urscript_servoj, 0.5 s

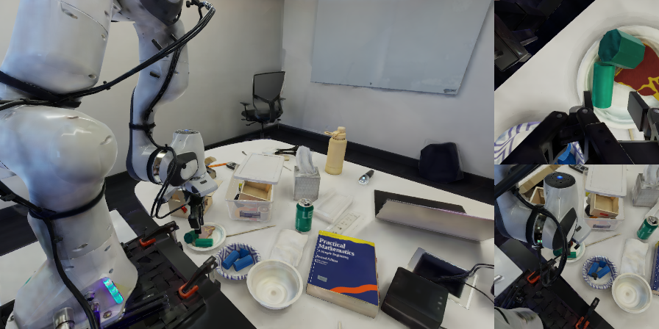R joints 21 30 -2 -159 -2 189 67, 316 116 95, -1 0 -100, 71 70 -1, 40. Camera -16 -470 649, 63 65 -44, 71 -70 -2
servoj([0.3732, 0.5312, -0.0295, -2.7769, -0.0431, 3.3004, 1.1634])
rq_move(138)

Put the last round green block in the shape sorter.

servoj([0.3816, 0.5683, -0.0406, -2.7389, -0.0197, 3.3023, 1.1581])
rq_move(140)
